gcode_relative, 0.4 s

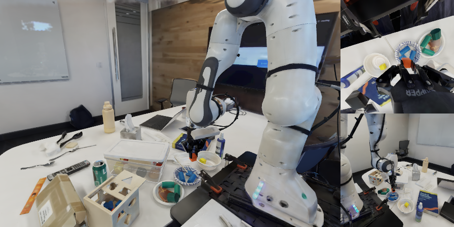R 350 -23 150, -5 -2 -100, 34 94 -4, 29. Camera -93 579 633, 68 -65 -33, -68 -73 4

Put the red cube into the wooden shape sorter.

G91 G1 X4.3 Y58.5 Z9.0 A-0.7 B-1.1 C-6.5 S0.4
